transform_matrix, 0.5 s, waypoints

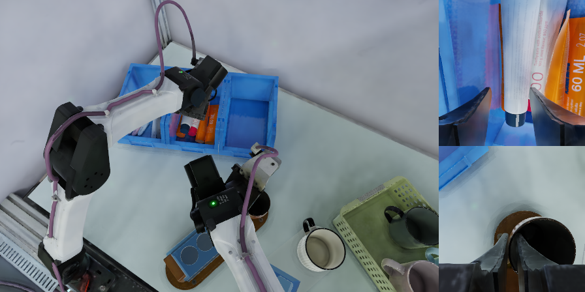R 359 24 116, 73 -20 -65, -25 -97 2, 7. L 495 301 81, 40 45 -80, 38 -88 -30, 41. Camera 149 -28 770, 38 24 -89, 52 -86 -2
right matrix: 0.634 -0.253 0.731 0.359 -0.152 -0.967 -0.203 0.024 0.758 0.017 -0.652 0.116; gripper: 0.007
left matrix: 0.832 0.383 0.401 0.495 0.188 -0.875 0.446 0.301 0.521 -0.296 -0.800 0.081; gripper: 0.041

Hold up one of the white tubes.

right matrix: 0.637 -0.245 0.731 0.362 -0.154 -0.969 -0.191 0.029 0.756 0.009 -0.655 0.107; gripper: 0.000
left matrix: 0.856 0.358 0.372 0.493 0.173 -0.878 0.446 0.301 0.487 -0.317 -0.814 0.052; gripper: 0.040
